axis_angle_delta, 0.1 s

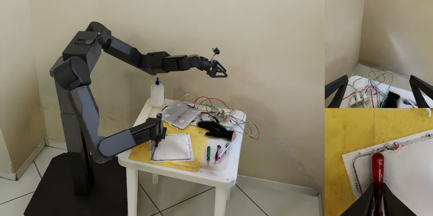R 367 -89 25, 6 40 -91, 99 -11 2, 15. L 693 167 303, 94 -9 -33, 0 -97 26, 99. Camera 550 -1547 1232, -9 82 -56, 99 11 0

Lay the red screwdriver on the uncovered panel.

right position: 0.0 0.1 0.1; rotation: 0.58 0.33 0.74 0.1; gripper: 3.2
left position: 0.0 0.0 0.0; rotation: 0.05 -0.77 0.64 0.1
